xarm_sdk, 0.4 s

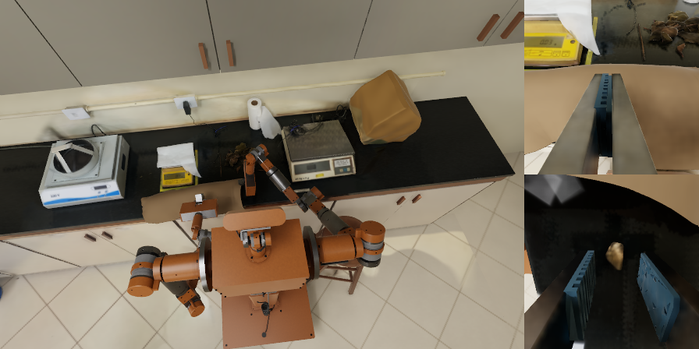R 456 20 41, 0 9 -100, 100 0 -1, 29. L 388 247 141, 82 2 -57, 2 -100 -1, 0. Camera -200 -9 1369, 48 -3 -88, -11 -99 -2
right.set_servo_cartesian([456.4, 20.2, 40.9, -179.7, -5.4, 89.7])
right.set_gripper_position(279)
left.set_servo_cartesian([388.0, 246.8, 140.7, -179.4, -54.9, 0.9])
left.set_gripper_position(0)

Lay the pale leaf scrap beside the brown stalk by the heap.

right.set_servo_cartesian([455.4, 19.7, 23.2, -179.7, -5.5, 89.3])
right.set_gripper_position(278)
left.set_servo_cartesian([387.9, 246.7, 140.6, -179.4, -54.9, 1.0])
